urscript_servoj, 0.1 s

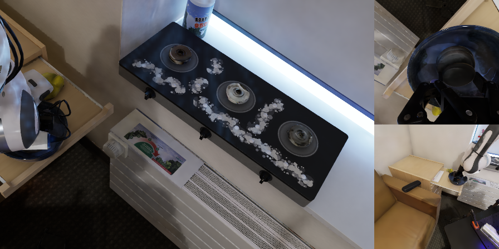R joints -2 35 -1 -135 -13 183 10, 547 -6 14, 23 -1 -97, 2 100 0, 64. Camera -3 -211 885, 54 -21 -82, -10 -98 18
servoj([-0.0322, 0.6087, -0.0130, -2.3487, -0.2250, 3.1951, 0.1675])
rq_move(73)

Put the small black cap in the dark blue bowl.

servoj([-0.0360, 0.6162, -0.0111, -2.3400, -0.2252, 3.1973, 0.1673])
rq_move(171)
